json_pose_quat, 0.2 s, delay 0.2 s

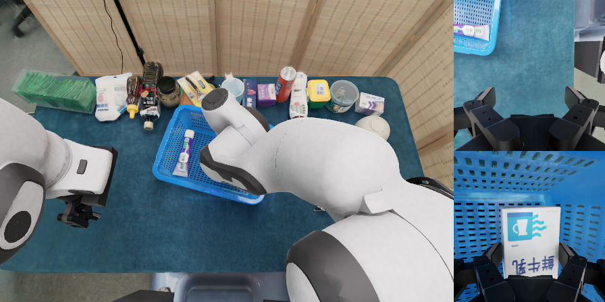R 535 -69 38, -6 -31 -95, -16 -94 31, 68. L 329 250 314, 0 1 -100, -100 0 0, 85. Camera 231 -21 843, 37 3 -93, 7 -100 0
{"right": {"position": [0.535, -0.069, 0.038], "rotation": [0.158, 0.984, -0.082, -0.017], "gripper": 0.068}, "left": {"position": [0.329, 0.250, 0.314], "rotation": [0.001, -0.708, 0.707, 0.002], "gripper": 0.085}}

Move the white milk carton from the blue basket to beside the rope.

{"right": {"position": [0.536, -0.064, 0.080], "rotation": [0.155, 0.984, -0.083, -0.015], "gripper": 0.045}}
